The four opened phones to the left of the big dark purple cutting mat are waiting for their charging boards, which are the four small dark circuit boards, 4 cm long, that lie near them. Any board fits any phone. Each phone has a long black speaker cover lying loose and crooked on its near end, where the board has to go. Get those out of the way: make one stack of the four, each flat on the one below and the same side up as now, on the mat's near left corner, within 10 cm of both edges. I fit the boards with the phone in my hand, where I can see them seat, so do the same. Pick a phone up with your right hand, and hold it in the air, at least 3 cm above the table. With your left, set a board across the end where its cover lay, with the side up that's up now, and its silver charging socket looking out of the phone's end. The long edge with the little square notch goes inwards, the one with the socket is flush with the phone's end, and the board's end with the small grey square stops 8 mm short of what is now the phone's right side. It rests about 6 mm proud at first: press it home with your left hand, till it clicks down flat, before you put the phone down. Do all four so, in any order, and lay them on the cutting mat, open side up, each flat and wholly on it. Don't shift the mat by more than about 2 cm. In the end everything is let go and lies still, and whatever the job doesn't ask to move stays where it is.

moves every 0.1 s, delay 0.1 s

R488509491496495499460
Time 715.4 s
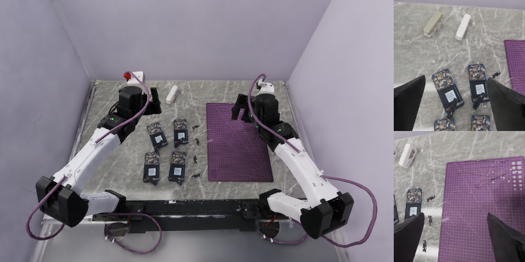C559 R552670382488543590598521504087 L456668389510540591599487495086

R475519482492491497460
R458532469486484495460
R448542460482480493488
R445549455480478490492
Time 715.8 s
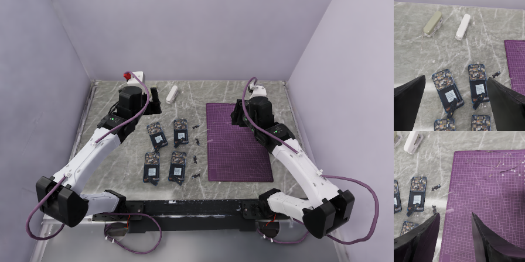C559 R543674376479549585597518513041 L456668389510540591599487495086

R445553453479478489500
R445553452479479488500
R446551453480479487500
R447548453481480486500
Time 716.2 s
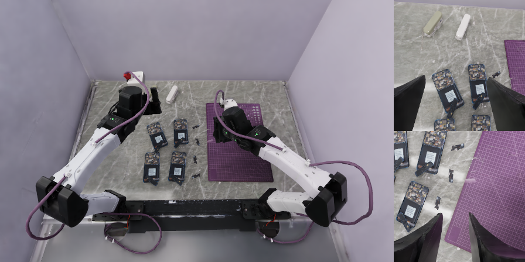C559 R525689362467568566593512535037 L456668389510540591599487495086

R446543455483480487500
R444536457486480487500
R441531459487480488500
R440531458488479487500
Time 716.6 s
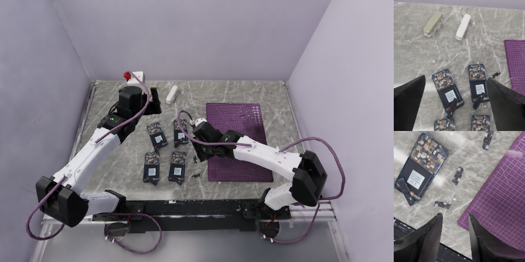C559 R508707347467584543583504555037 L456668389510540591599487495086

R441533458488479486500
R449533461490481487500
R457532466491483487500
R473525477494488491500
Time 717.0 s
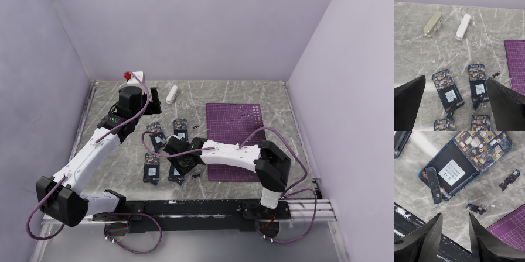C559 R490720334473593525570501571037 L456668389510540591599487495086

R484519487497492494500
R494509495499496498500
R496502499
R496499501
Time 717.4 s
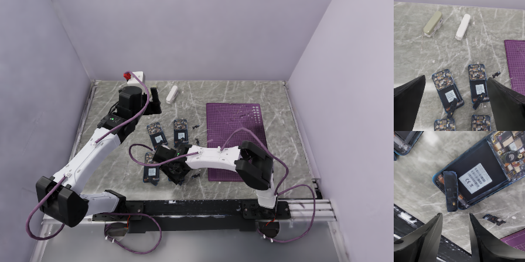C559 R485728329478596519565500576037 L456668389510540591599487495086

R496499501
R497499501
R497499501
R497499501
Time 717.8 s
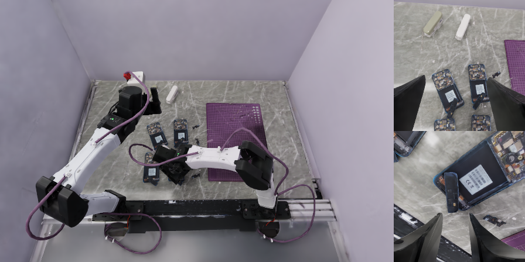C559 R485728329478596519564500576037 L456668389510540591599487495086

R498499501
R498499501
R498499501
R497498501
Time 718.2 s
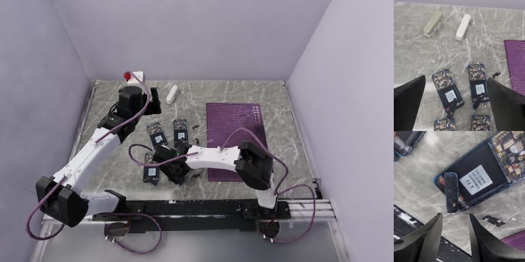C559 R485728329478596519564499577037 L456668389510540591599487495086

R497498501
R497498501
R498498500
hold
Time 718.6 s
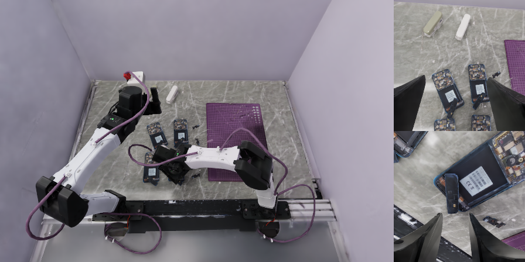C559 R485728329478596519563500577037 L456668389510540591599487495086

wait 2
R498503498
R496507497
R495512496
R495516494499501500500
R498516495
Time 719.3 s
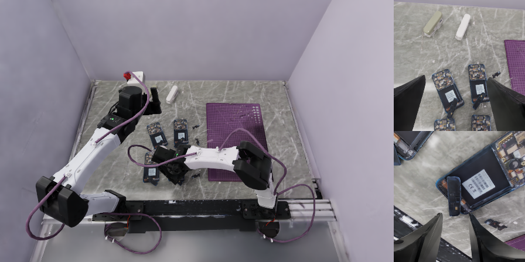C559 R483729329477595519563500578037 L456668389510540591599487495086

R500514496
R502512497
R505513497
R506513496499502498500
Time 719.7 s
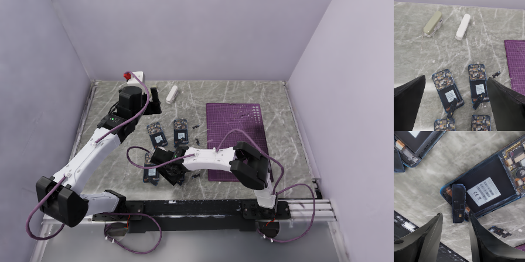C559 R481731329475595519563501578037 L456668389510540591599487495086

R508514495499502497500
R509513495499502497500
R510512495499502497500
R510511495499502497500
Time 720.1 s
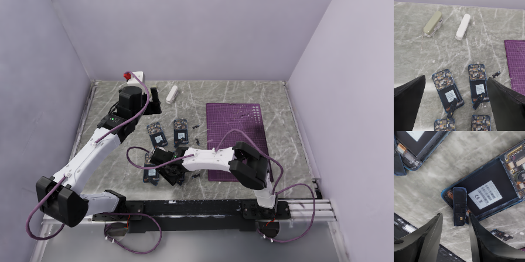C559 R481731329475595519563501578037 L456668389510540591599487495086

R510511496499502496500
R508508497499502497500
R505505498
R504503499
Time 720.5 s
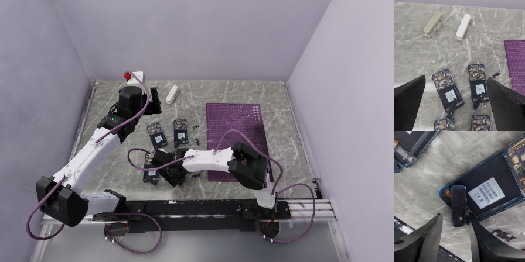C559 R482734328477595519564500577037 L456668389510540591599487495086

R502501500
hold
R502501500
hold
R502501500
hold
R502500500
hold
R502500500500500499479
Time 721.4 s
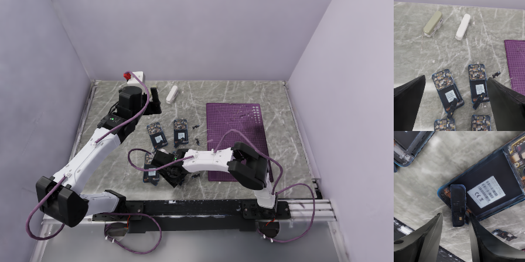C559 R483734328477595519564500577037 L456668389510540591599487495086

R502500500500500499479
R501500499499500500485
R498499497
R497499497
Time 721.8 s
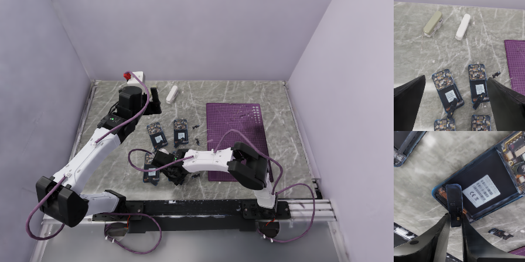C559 R484734329479595521565497576017 L456668389510540591599487495086

R498499497
R498499498498499501483
R498499498498499501484
R498499498498499501485
R497499498498499501485
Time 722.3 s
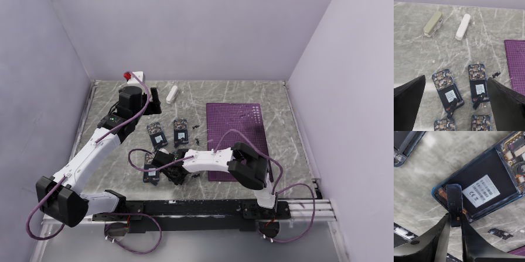C559 R484734329479595521565497576016 L456668389510540591599487495086

R497499498498499501485
R498499498
R497498498
R498487498
R498477498
R498463498
R497449500
R496449505503500503490
R499454507504500504490
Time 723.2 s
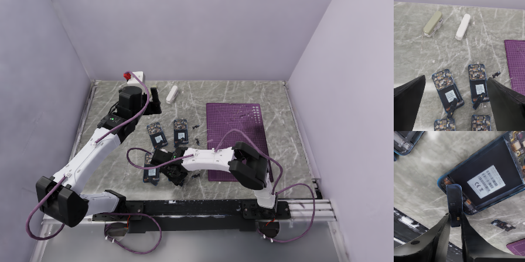C559 R484730327481597515564501577016 L456668389510540591599487495086

R520466511504500503490
R536474515504501502490
R560480520504500502490
R575482527505500502490
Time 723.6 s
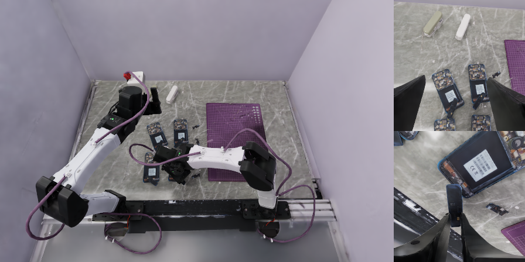C559 R490724326480597514564502577016 L456668389510540591599487495086

R580483531506499503490
R578484532506498504490
R569489529506496504490
R564494526506495503490
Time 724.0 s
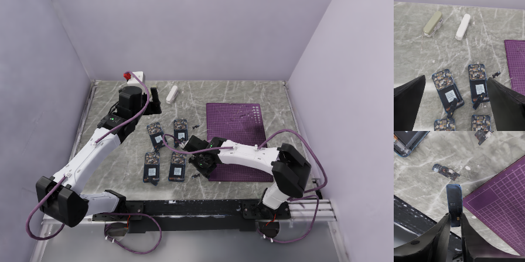C559 R517722333481597516568502573016 L456668389510540591599487495086

R543504520506494502490
R526511515506494502490
R508514511505494502490
R500514510505495502490
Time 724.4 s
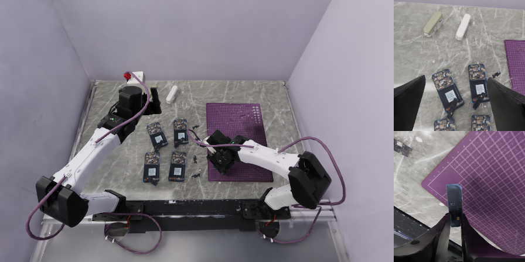C559 R532725336480597516568502573016 L456668389510540591599487495086

R496507512506496502490
R496504513506498502490
R498502512505498501490
R499500510504499500490
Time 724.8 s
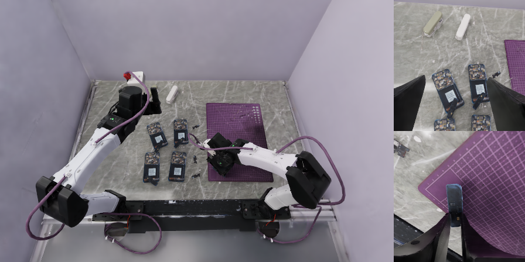C559 R532728336477596516565503576015 L456668389510540591599487495086

R500499509504499499490
R500499509503499499490
R501499509503499499490
R501498508503500499490
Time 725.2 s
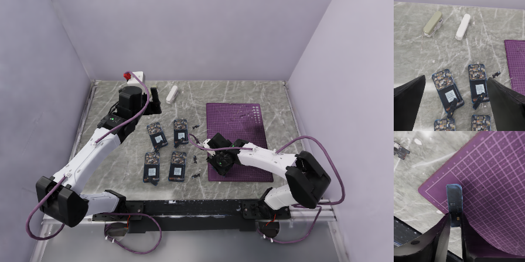C559 R531729337476596517565503576015 L456668389510540591599487495086

R500497508503500499490
R499497506
R499497505
R499497504
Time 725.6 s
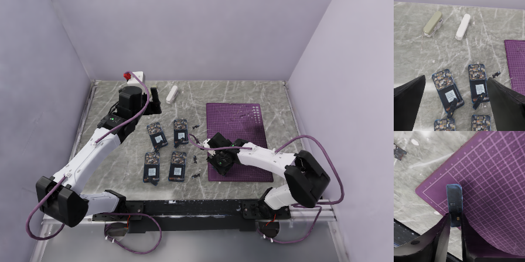C559 R532729337477596517564502577015 L456668389510540591599487495086

R498496504
R498496503
R498497503
R499498501
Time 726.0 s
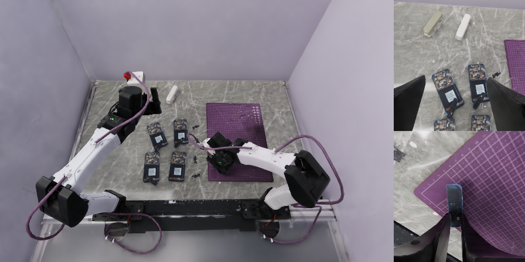C559 R532728338477596518564501577015 L456668389510540591599487495086

hold
hold
R500503500 L489514498497510502500
R501506501 L477528496493519503500
R501510502499501499490 L462547493490533507500
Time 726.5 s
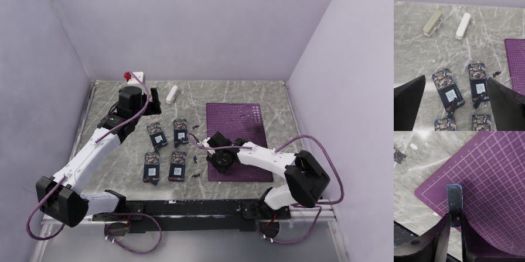C559 R531728339477595519564500577015 L454671389512543590599487493086

R502513503 L456552490489544508500
R502515502 L461555485490555510500
R503514501 L467560483489562511500
R503512499 L471567481490566512500
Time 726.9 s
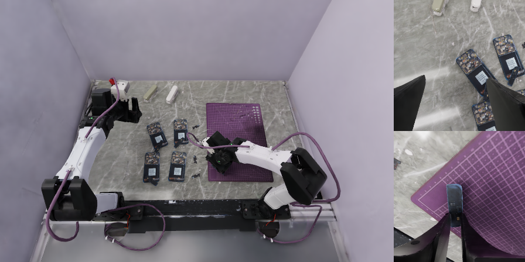C559 R531730340477596519565500576015 L434688388530557577595493469086

R504512497 L470562481492567512500
R506512494498499498490 L473548484499561510500
R507512493497500498490 L474541485502555509500
R508511492497500497490 L484531486503542505500
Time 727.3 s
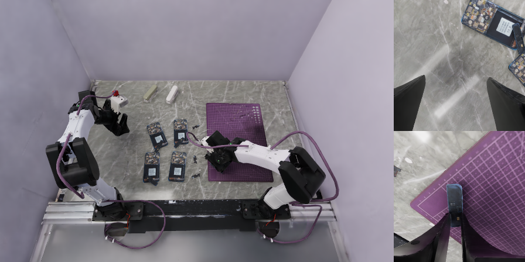C559 R530731342476595520565500576015 L421709385553572545568495427086

R508510492497500498490 L495520486503529501500
R508510492497500498490 L505503489503518498500
R508510492497500498490 L507492495504511496500
R507509492497499498490 L507491498503506495500
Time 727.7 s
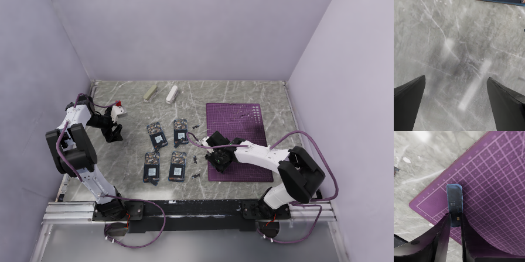C559 R531732341477595520565500576015 L416718382558576529546499411086

R503505495 L506491499502503495500
R500502498 L506491500501502494500
L506491500500501494500
L505492500500501495500
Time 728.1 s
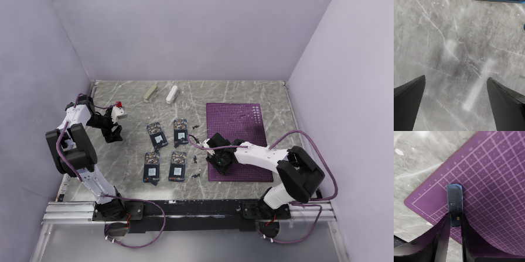C559 R532733340479596518565500576015 L417717382560575528542501409086

L503495499500500496500
R499500500500500500514 L502499498
R500500500500500500514 L501501498
R500500500500500500513 L501502499
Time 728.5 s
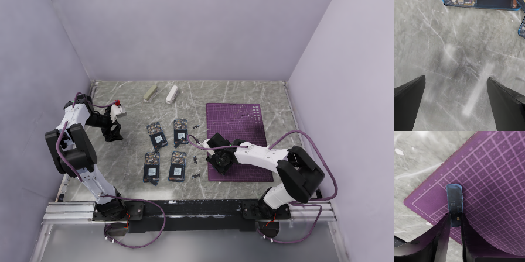C559 R532734340479596518565500576021 L418715382563572529542500409086

L500502500
L500502500
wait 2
R499499500
hold
R500490500
R500480500
R500469500
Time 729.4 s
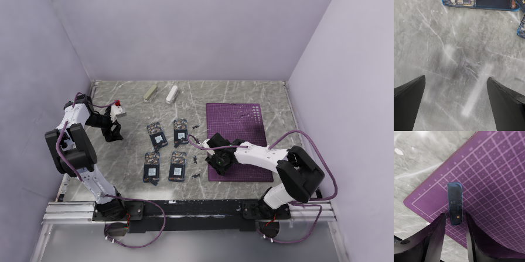C559 R532734340479596517565500576028 L418715382563572528542499409086

R498458502
R495461504502503502514
R494471504501505501514
R484484511500518500510
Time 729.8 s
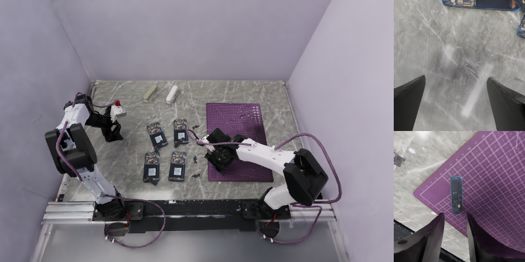C559 R531725341478596518565500576037 L418715382563572528542499409086

R472489520499531499500
R455491534500547500500
R445492541501558500500
R442492544502566500500
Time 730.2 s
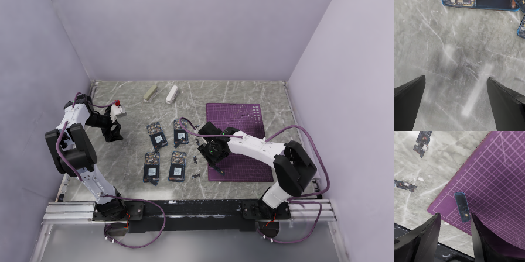C559 R522723348484596521582501557042 L418715382563572528542499409086

R443491545502570499500
R445491544502572498500
R449492542502573497500
R457496535501568496500
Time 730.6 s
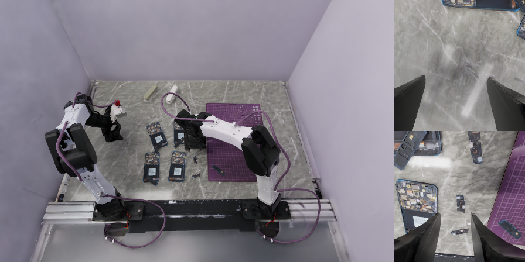C559 R500723364497596527600503500042 L418715382563572528542499409086

R465499528500563494500
R483507515499547493500
R496513506499534492500
R511516495498520490500
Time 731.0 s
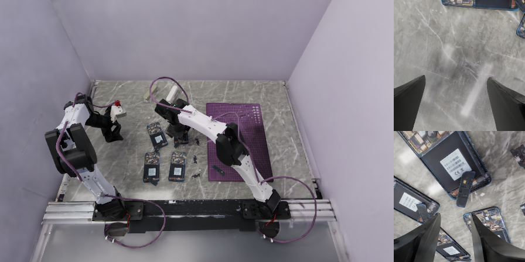C559 R483725377509596526586506449042 L418716382563572528542499409086

R510512495499512492500
R506506498501506494500
R504502499502504495500
R504499499503502496500
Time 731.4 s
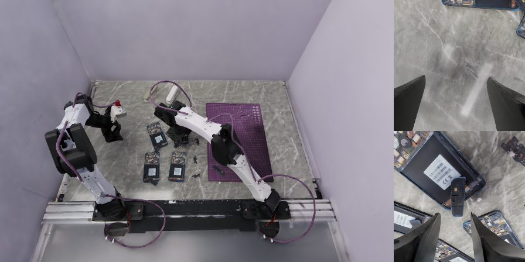C559 R484730376516597521579500439042 L418716382563572528542499409086

R504497499503502496500
R505497498502501496500
R505497498502501496500
R505497498502501496500
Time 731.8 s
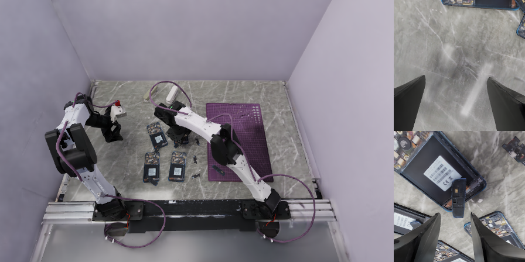C559 R484731376516596521579500438042 L418716382563572528542499409086

R505497498502501496500
R504497498501501497500
R503497499
R502497500
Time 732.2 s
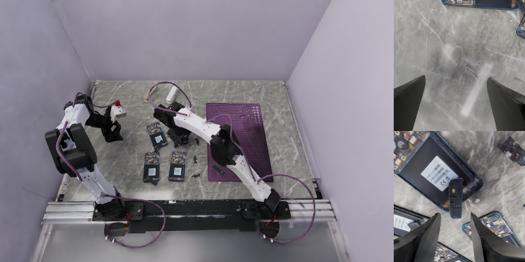C559 R485730376520596522578498438042 L418716382563572528542499409086

R500498501
R499498502
R499498502
R499499501
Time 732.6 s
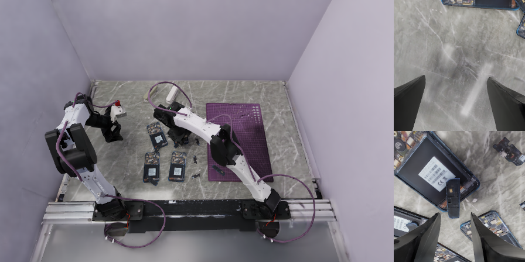C559 R485730375520595522578498438042 L418716382563573528542499409086

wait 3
R500503499
R499505499500501500500
R499508498
R499511498500502500500
R500513498
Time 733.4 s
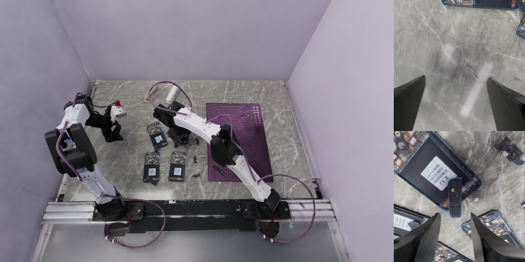C559 R485730376520595523578499437042 L418716382563573528542498409086

R500513498
R499511499
R498509499
R498507499
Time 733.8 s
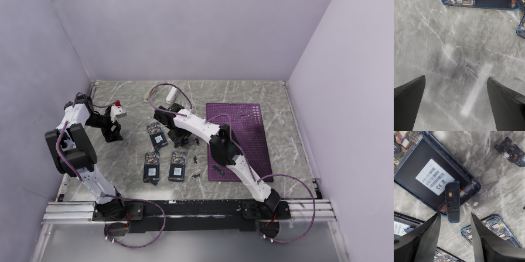C559 R485732375521595522577498436042 L418716382563573528542498409086

R499508498
R499506498
R500506498
R500505498
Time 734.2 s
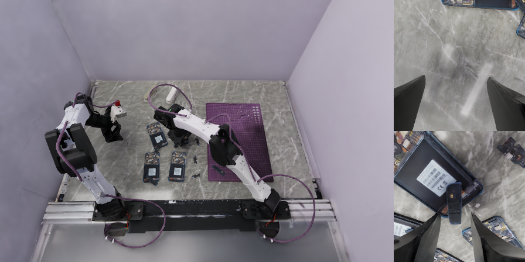C559 R485733376520595522577499436042 L418716382563573528542499409086

R500505498
R500503498
R500502498
R500502498
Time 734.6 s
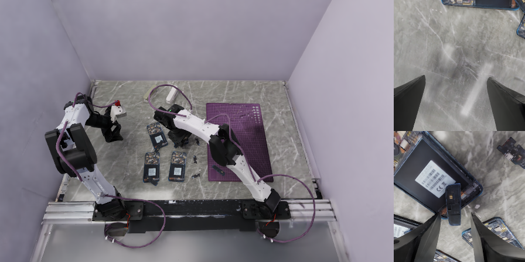C559 R485734376520595522577498436042 L418716382563573528542499409086

R500502498
R500502498
R500502498499500499474
R500502498499500499474
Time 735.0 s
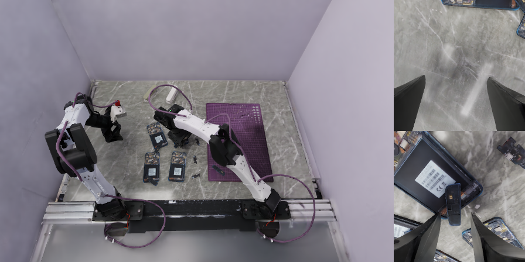C559 R485734376520595523577499436039 L418716382563573528542499409086

R501502497499500499481
R502502498
R502502498
R502502499
R502502499499500499484
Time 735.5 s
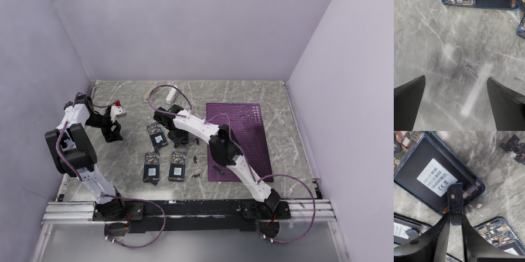C559 R485734376520595523577500436017 L418716382563573528542499409086

R502501499499500499484
R502501499499500499485
R502501499499500499485
R502501499499500499485
R502501499
R502500499
R503490498
R504479497
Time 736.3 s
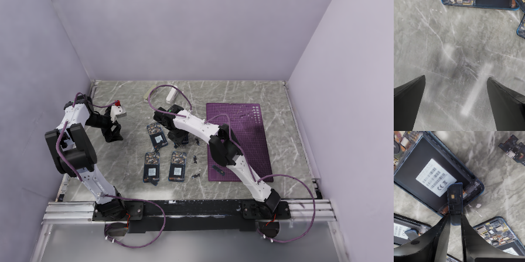C559 R485734375520595523577499436016 L418716382563573528542499409086

R505466496
R502454498
R502457499503498504490
R502463499503497504490
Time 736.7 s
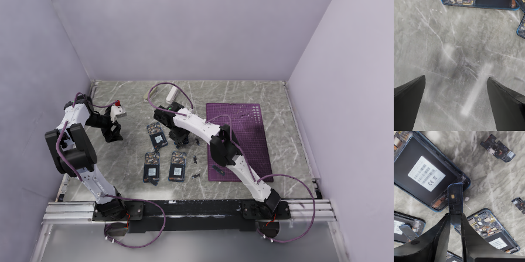C559 R487729373524595519576494436016 L418716382563573528542499409086

R514473491503485504490
R524473484503473505490
R537470475504456508490
R533464478506444515490
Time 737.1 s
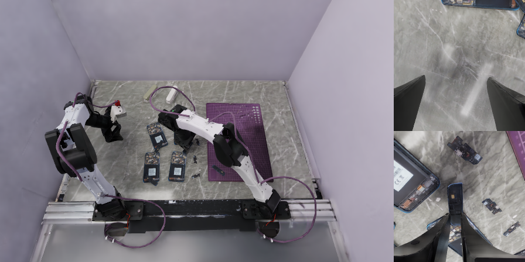C559 R498729365530594516583483447016 L418716382563573528542499409086

R531467478507435519490
R531474480506431519490
R533481480506429517490
R534485479505428515490
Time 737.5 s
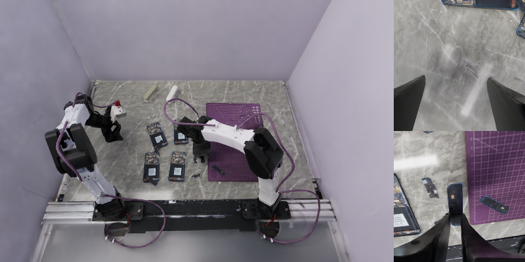C559 R516723351512597522599488499016 L418716382563573528542499409086

R531487479505430514490
R528489480505433514490
R516498489506448513490
R506507496506461512490
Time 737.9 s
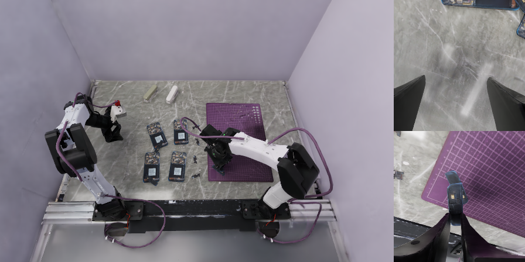C559 R532722340493598518583496556016 L418716382563573528542499409086

R493513504506475511490
R486514509506485511490
R483508512507491511490
R482504513507495511490
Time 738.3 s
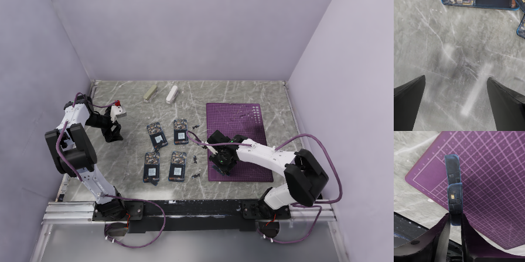C559 R536727337487598514567498574016 L418716382563573528542499409086

R484501512506496510490
R485499511505497510490
R486498510504497509490
R487498509504498509490
